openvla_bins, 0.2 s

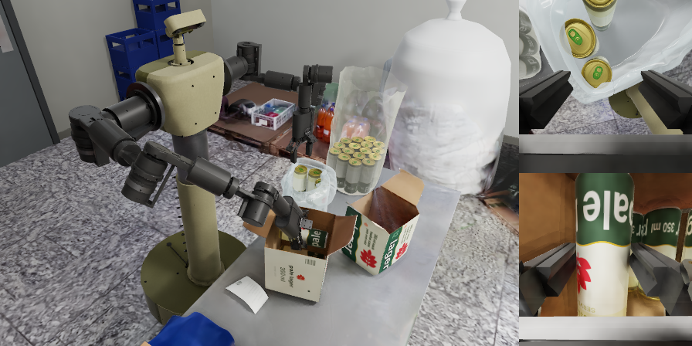R 150 204 1184, 40 48 78, -24 88 -41, 56. L 166 -58 1439, 1 86 52, -75 35 -56, 73. Camera 982, 0 -83 -56

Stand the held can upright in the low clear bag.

128 106 113 128 128 128 134 121 117 99 112 109 115 254
